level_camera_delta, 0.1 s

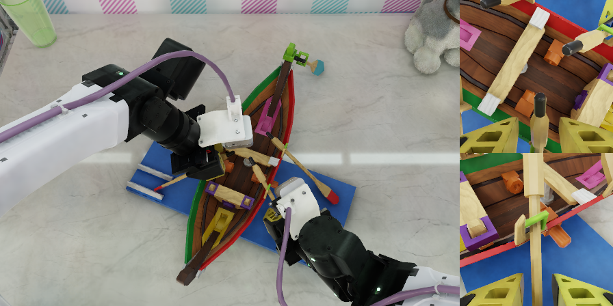R 69 646 226, -44 52 73, 84 -6 54, 20. L -35 594 300, 49 87 5, 11 0 -99, 29. Camera 714, -2 89 46, 100 2 0

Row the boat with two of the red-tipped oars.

R496491503503499503501 L503498500499501498501
